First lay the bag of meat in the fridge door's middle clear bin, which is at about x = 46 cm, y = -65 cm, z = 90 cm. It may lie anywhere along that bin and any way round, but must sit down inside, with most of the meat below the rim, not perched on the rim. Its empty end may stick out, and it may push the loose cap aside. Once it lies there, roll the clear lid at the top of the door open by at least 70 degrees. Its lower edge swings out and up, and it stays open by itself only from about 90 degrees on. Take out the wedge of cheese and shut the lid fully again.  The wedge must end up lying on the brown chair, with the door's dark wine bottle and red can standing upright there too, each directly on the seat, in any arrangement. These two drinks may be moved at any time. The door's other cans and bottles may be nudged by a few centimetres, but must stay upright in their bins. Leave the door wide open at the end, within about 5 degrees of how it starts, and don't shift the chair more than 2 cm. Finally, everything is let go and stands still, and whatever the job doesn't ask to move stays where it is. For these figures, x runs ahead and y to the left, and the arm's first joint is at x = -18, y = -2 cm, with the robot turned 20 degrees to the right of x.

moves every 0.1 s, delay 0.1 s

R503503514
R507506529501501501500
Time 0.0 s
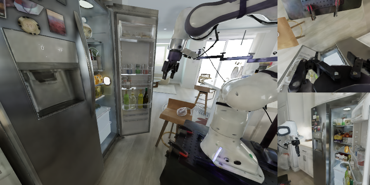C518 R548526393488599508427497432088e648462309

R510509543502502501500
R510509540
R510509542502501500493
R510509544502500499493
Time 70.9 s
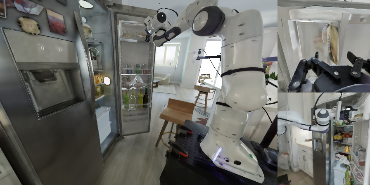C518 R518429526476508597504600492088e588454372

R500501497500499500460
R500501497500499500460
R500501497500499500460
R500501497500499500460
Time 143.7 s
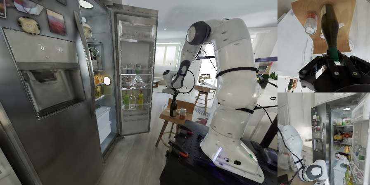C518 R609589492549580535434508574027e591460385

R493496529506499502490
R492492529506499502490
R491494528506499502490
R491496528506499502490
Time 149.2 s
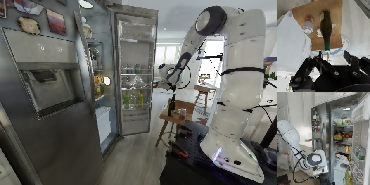C518 R594573488547579539433503575071e593453373

hold
hold
hold
hold
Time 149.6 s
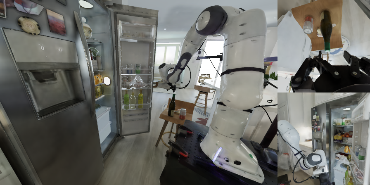C518 R594573488547579539434503575071e593453373

hold
hold
hold
hold
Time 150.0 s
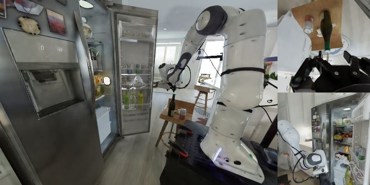C518 R594573488547579539434503575071e593453373

hold
hold
hold
hold
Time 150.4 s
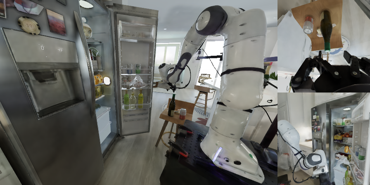C518 R594573488547579539434503575071e593453373

hold
hold
hold
hold
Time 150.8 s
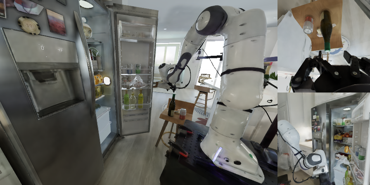C518 R594573488547579539434503575071e593453373

done
